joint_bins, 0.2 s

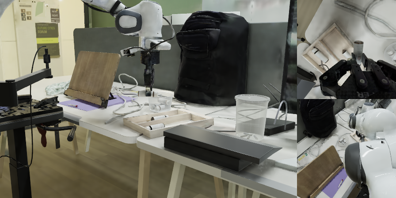R joints -48 51 -10 -78 9 126 -7, 411 -600 115, -3 1 -100, 80 60 -2, 23. Camera -435 -1421 337, 70 68 -21, 70 -72 0

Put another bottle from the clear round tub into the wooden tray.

117 129 133 127 124 131 95 1
